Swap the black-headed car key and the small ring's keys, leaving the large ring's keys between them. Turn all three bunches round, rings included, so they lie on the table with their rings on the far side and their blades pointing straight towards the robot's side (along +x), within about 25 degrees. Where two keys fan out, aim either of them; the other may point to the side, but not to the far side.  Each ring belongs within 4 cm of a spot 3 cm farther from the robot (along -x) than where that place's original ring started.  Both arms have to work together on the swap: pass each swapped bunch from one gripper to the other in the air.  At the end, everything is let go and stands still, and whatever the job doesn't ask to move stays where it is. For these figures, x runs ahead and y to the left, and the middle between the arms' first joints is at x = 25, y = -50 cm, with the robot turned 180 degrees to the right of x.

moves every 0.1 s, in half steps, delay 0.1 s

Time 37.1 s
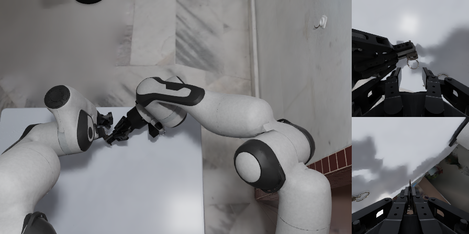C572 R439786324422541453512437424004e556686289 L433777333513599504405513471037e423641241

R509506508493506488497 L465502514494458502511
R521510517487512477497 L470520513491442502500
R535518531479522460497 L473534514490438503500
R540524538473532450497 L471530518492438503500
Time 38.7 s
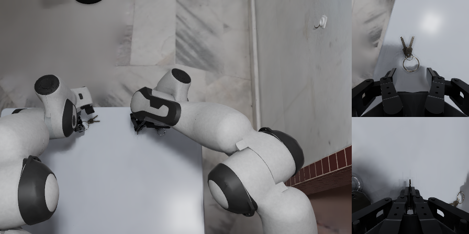C572 R462803339451584475416447488004e542676278 L409794344500600500538500408050e417650263

R497506474
R498504481
R499502493
hold
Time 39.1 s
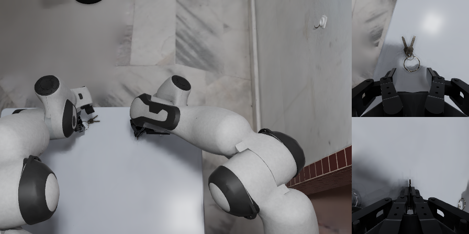C572 R462804335451584475416447488004e542674277 L409794344500600500539500408050e417650263

hold
hold
R497502500501500502514
R499502498500500500510
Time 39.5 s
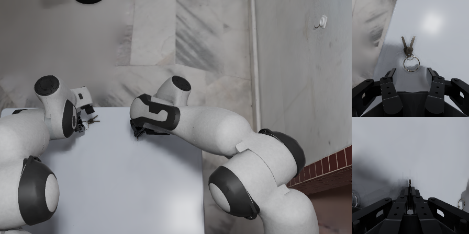C572 R462804335451583475416447488004e542674277 L409794344500600500539500408050e417650263

R500502500500500500509
hold
hold
hold
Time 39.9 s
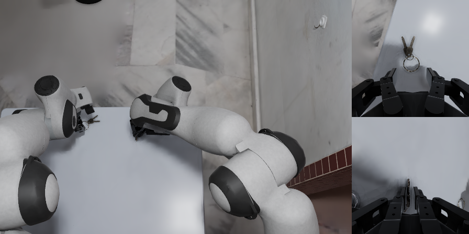C572 R462804335451583475416447488014e542674277 L409794344500600500539500408050e417650263

hold
hold
hold
hold
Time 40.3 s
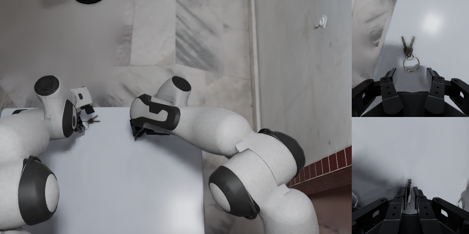C572 R462805335451583475416447488014e542674277 L409794344500600500539500408050e417650263

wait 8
R504492502 L500522500
R508486504 L498542501
R516472508 L498558504500498500500
R522466508 L497556505
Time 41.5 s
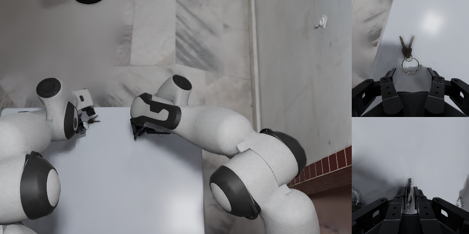C572 R463803336451583475416447488014e542673277 L409800343500600500539500408050e417652266

R529468511508494491536 L499534506
R533476513516488482536 L500522503
R535484516527478469534 L500510503
R538490519533470461525 L500510503
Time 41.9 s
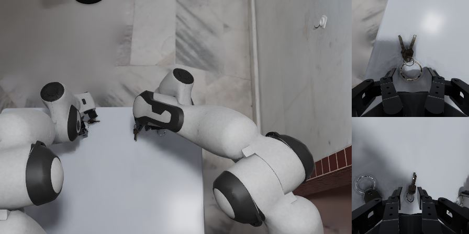C572 R469797339460589479413455477030e543668273 L408806343500600499540500408050e417656272

R543492522534468456516 L501508504
R544492524531470455507 L500508503
R537492522523476464500 L501504502
R528494516515482473500 L501504502
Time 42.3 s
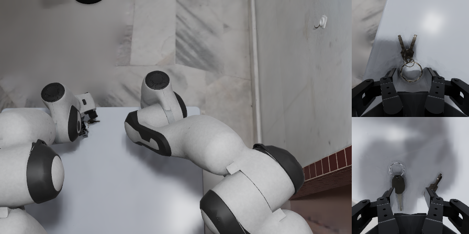C572 R477795344491600496414490450051e536665266 L408808344500600499540500408050e417656272

R516496508506492488500
R505498503
hold
hold
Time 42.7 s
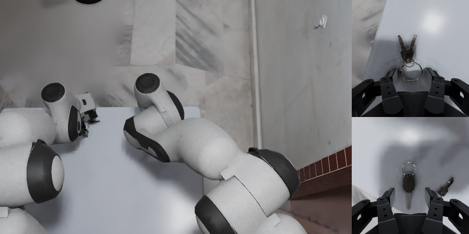C572 R480795345500600500416500445051e533665264 L408808344500600499540500408050e417657272

hold
hold
hold
hold
